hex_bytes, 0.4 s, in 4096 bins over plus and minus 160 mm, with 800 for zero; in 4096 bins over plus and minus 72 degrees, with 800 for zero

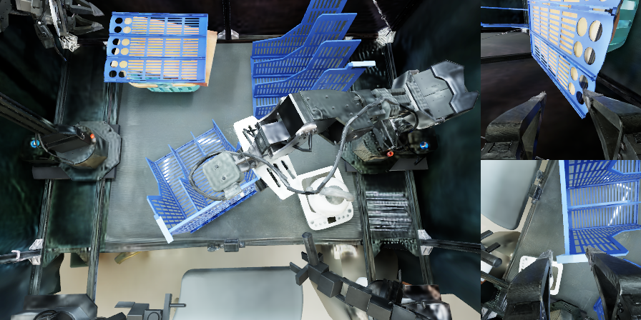R 29 512 81, -23 95 -22, -51 7 86, 37. L -410 652 570, 90 44 6, -43 90 -11, 38. Camera 862, 1 98 22, 100 -1 0

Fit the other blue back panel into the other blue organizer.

80080080080080080071976E89C73C8B77F371D70E
